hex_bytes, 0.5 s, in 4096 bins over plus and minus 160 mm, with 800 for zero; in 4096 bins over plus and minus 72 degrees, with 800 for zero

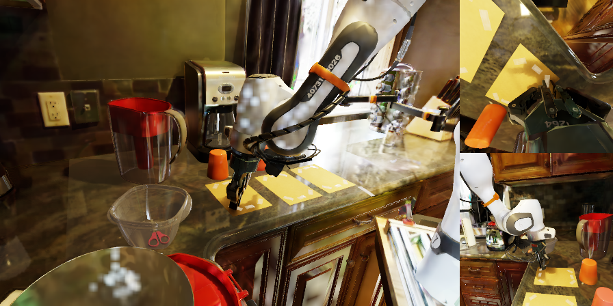R 28 395 614, -13 99 5, -36 0 -93, 13. Camera 416, 1 37 93, 100 -4 0

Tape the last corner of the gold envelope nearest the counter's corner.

7F880580A7FE7FC7FFA3E
